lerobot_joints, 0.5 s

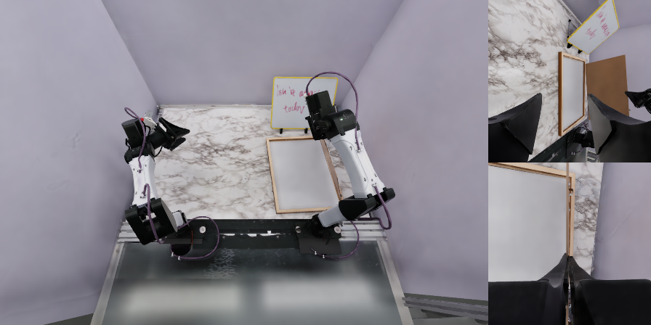R joints 22 85 106 -76 31 -2, 314 -276 321, 64 -29 -71, 7 -90 43, 2. L joints 23 70 60 -21 54 -43, 336 284 275, 78 -54 -32, 4 -47 88, 59. Camera -187 38 959, 49 -1 -87, 0 -100 1
{"right_j1.pos": 21.8, "right_j2.pos": 85.3, "right_j3.pos": 105.9, "right_j4.pos": -75.6, "right_j5.pos": 30.9, "right_j6.pos": -2.4, "right_grip.pos": 3, "left_j1.pos": 22.6, "left_j2.pos": 70.1, "left_j3.pos": 60.3, "left_j4.pos": -21.5, "left_j5.pos": 53.6, "left_j6.pos": -43.0, "left_grip.pos": 68}

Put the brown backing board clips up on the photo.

{"right_j1.pos": 21.8, "right_j2.pos": 85.3, "right_j3.pos": 105.9, "right_j4.pos": -75.6, "right_j5.pos": 30.9, "right_j6.pos": -2.4, "right_grip.pos": 0, "left_j1.pos": 15.9, "left_j2.pos": 70.2, "left_j3.pos": 57.9, "left_j4.pos": -4.5, "left_j5.pos": 64.4, "left_j6.pos": -68.5, "left_grip.pos": 69}
